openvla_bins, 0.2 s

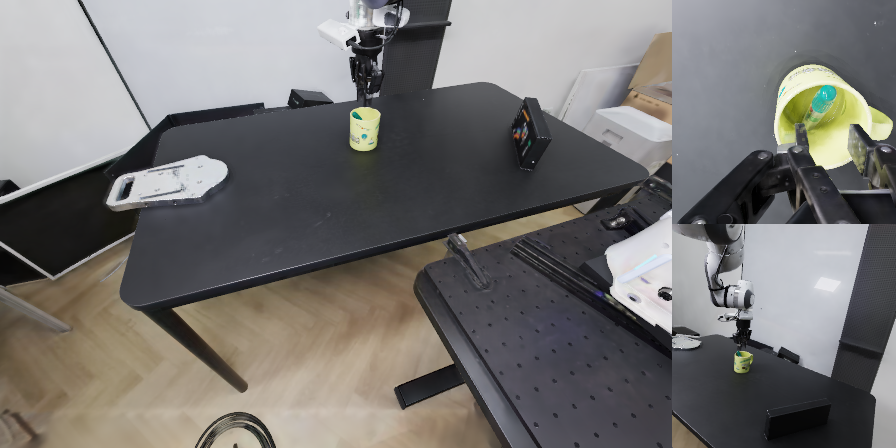R 77 -336 742, 2 68 73, -42 -66 63, 36. Camera 457, -2 -68 -73

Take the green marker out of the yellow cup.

126 131 132 128 133 133 89
